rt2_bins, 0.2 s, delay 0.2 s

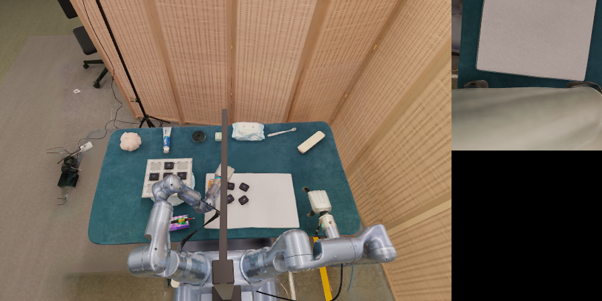R 287 -392 142, 23 38 -90, 95 9 29, 103, tips -24 69 138, -34 157 144, -32 80 87, -47 77 77, -62 78 66. L 443 -22 81, -3 -13 -99, 89 -45 3, 48, tips 1 87 125, 17 130 143, 24 77 98, 36 78 78, 52 78 69. Camera -129 -8 1287, 53 -1 -85, -3 -100 -1

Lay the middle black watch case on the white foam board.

0 128 128 128 128 128 128 0 128 128 128 128 128 128 128 128 128 128 128 128 128 128 128 130 149 138 128 128 135 110 128 128 128 128 128 128 128 128 128 128 128 128 128 128 128
